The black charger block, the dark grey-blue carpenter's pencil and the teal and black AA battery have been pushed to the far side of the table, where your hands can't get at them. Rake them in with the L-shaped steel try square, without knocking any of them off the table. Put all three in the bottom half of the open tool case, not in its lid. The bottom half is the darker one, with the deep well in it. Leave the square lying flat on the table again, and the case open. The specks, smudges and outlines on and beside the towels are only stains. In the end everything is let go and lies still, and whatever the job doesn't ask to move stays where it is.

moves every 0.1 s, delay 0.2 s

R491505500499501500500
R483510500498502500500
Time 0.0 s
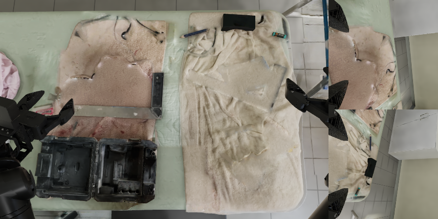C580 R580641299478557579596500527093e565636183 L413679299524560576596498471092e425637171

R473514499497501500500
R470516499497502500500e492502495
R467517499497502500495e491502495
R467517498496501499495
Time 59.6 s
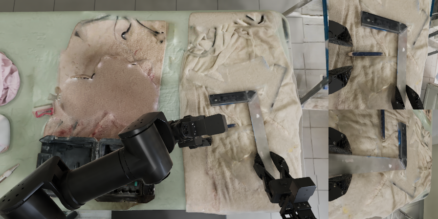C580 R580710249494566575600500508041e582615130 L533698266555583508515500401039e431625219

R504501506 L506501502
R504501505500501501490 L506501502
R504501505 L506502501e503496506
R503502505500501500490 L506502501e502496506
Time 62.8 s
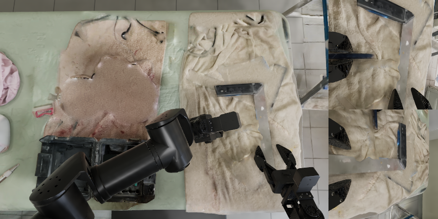C580 R584710254496565576600500506062e583617133 L544711270555583509516500401012e445623222

R502471497 L500466502
R503471492 L500470503
R504473490 L500476502
R504482492 L501487501e495494508
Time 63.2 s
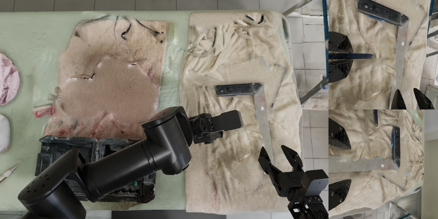C580 R584699253496565576600500506062e584613129 L543700270555583509516500401012e441622224

R502490496e497496493 L502494501e498494507
R501494497e495498495 L500498502
R500493498
R501493498 L501498500
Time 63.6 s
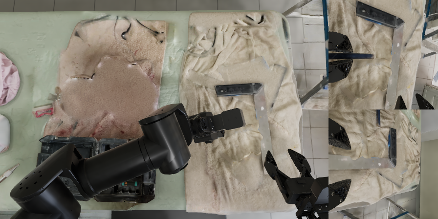C580 R585694250496565576600500506062e585609125 L543698270555583509516500401012e440620226

R499496499
R499498500
R498499500
hold
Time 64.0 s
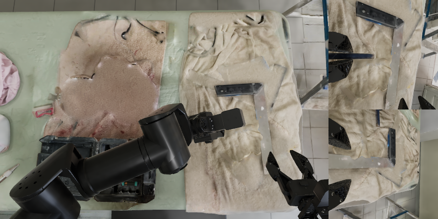C580 R586693249496565576600499506062e584608124 L543697270555583509516500401012e440620226

hold
R498499501
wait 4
L492497495
L485493490500501500490
L477490486
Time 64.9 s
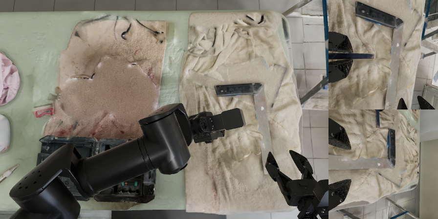C580 R585693249496565576600500506062e584608124 L542696269556583509516500401012e437620225

L475488485500502500490
L473488484
L473488483500502500490
L473490483500502500490
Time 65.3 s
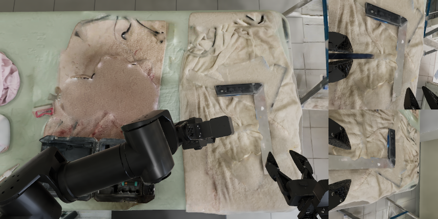C580 R585693249496565576600500505062e584608124 L532692263555583508514500401012e427620224

L472491483500502500490
L471494482499502500490
L471495482499502500490
L471498482500502500490
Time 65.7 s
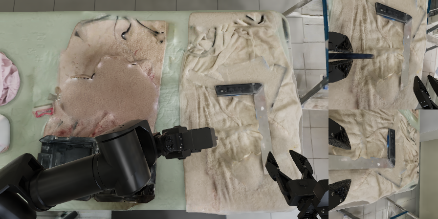C580 R585693249496565576600500505062e584608124 L520688257556583506511500401012e414619220

L472499482500502500490
L471501481499503500490
L471501480
L470503481500502501490
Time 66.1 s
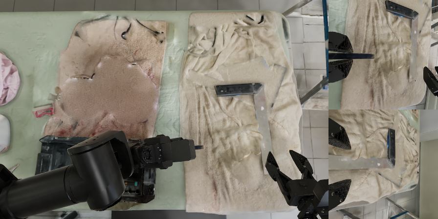C580 R585693249496565576600500505062e584608124 L509687250556583504507500400012e401616215

L471502480500502500490
L471502481500502500490
L469503481499502501490
L470502480499503500490
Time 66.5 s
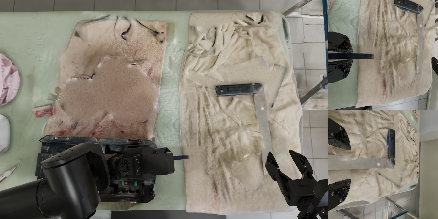C580 R585693249496565576600500505062e584608124 L497688243556583503505501400012e390611209

L470502481e476484477
L469503480500502501490e478483477
L470502481
L470502481499502501490
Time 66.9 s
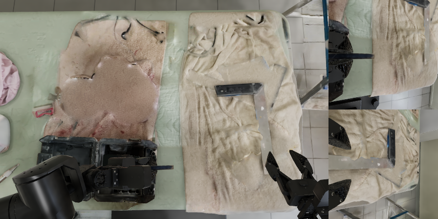C580 R585693249496565576600500505062e584608124 L485688236556583501501501400012e379603201

L469503481499503501490
L470502481
L470503482500502501490
L481502488
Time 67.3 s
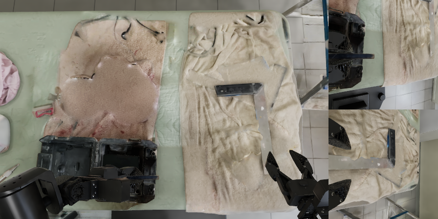C580 R585693249496565576600500505062e584608124 L473688229556583499498500400012e372594195

L485502489
L486501490
L484502490499501500490
L487502492
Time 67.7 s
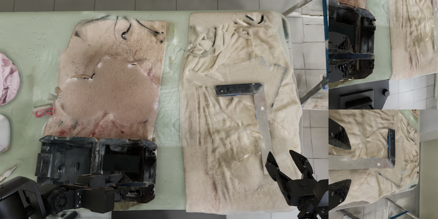C580 R585693249496565576600500505062e584608124 L466688225556583498497501400012e368587191

L490503495
L492503496500501501490
L492502496
L491502495
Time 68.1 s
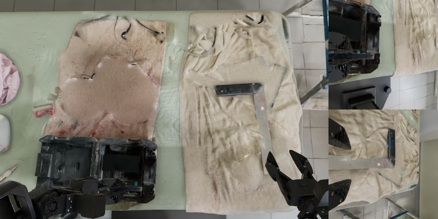C580 R585693249496565576600500505062e584608124 L462689223557582498495500400012e366583189

L491502496
L492502496
L493502497
L496502498
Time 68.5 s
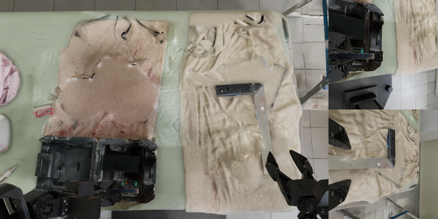C580 R585693249496565576600500505062e584608124 L459689221556583497495500400012e366581188

L498502500
L499502500
L498502500
L498502500
hold
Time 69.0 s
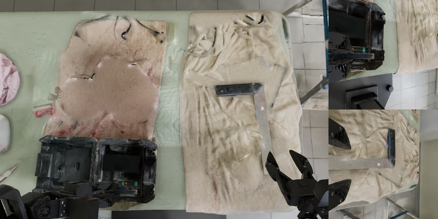C580 R585693249496565576600500505062e584608124 L458689221556583497495500400012e365580187

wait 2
L499508500
L498516499
L498513499
L499510499
